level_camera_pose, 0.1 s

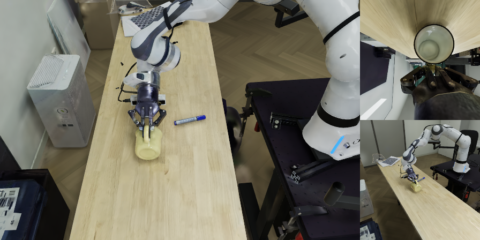R -114 776 696, 1 42 -91, 100 -1 1, 16. Camera 877, 0 71 70, 100 0 0
R471694424501542409600499501016

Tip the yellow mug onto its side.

R471697424501542409600500500000
